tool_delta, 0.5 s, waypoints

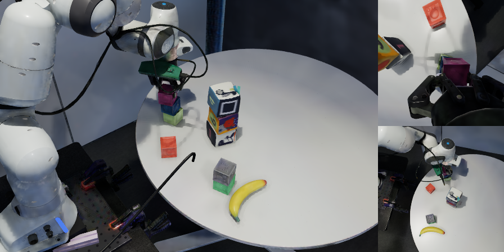R -75 928 1081, 0 100 0, -96 0 29, 48. Camera 1064, 0 71 70, 100 0 0

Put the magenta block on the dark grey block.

R540495473500500502460
